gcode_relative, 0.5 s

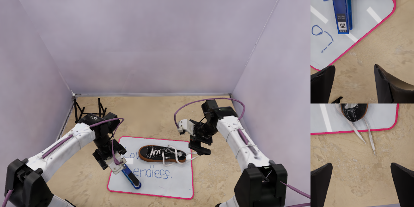R 293 -236 163, 5 36 -93, 99 -14 0, 89. L 236 171 147, -21 -18 -96, -69 72 2, 60. Camera -60 -42 876, 65 1 -76, 1 -100 -1

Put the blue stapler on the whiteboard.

T2 G91 G1 X4.9 Y14.2 Z7.2 A0.1 B-0.1 C-0.3 S60.2
